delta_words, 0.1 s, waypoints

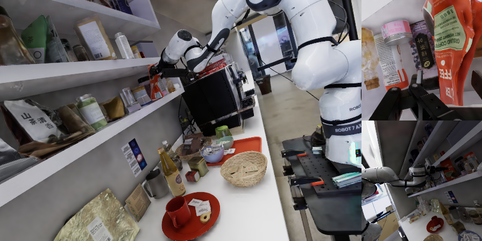R -132 -64 1143, -66 33 68, -75 -27 -60, 67. Camera 552, -8 20 98, 93 37 0

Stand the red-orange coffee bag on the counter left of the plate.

R left 10 away 1 tipaway 1 tipright 1 close 61
